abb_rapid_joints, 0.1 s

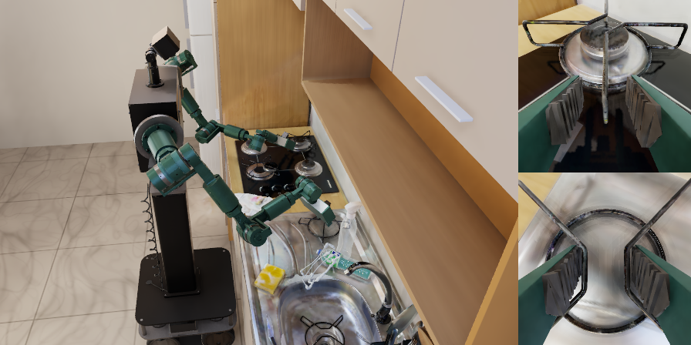R joints -62 75 79 -80 22 75 -4, 590 -209 36, 43 24 -87, 47 -88 -1, 42. L joints 57 95 -62 -62 41 88 -87, 554 395 41, 58 54 -61, 70 -72 3, 37. Camera 124 -1615 1273, 11 82 -56, 99 -13 0
T_ROB_R: MoveAbsJ [-61.7,75.4,78.7,-79.6,22.3,75.3,-3.5], vmax, fine, tool0;
T_ROB_R: g_MoveTo 41.8;
T_ROB_L: MoveAbsJ [57.0,95.0,-61.7,-61.5,40.5,87.8,-87.2], vmax, fine, tool0;
T_ROB_L: g_MoveTo 36.7;

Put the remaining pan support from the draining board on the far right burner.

T_ROB_R: MoveAbsJ [-61.2,75.2,78.9,-80.6,22.4,76.8,-3.2], vmax, fine, tool0;
T_ROB_R: g_MoveTo 0.0;
T_ROB_L: MoveAbsJ [57.2,95.4,-61.5,-63.8,40.9,89.9,-85.9], vmax, fine, tool0;
T_ROB_L: g_MoveTo 35.2;
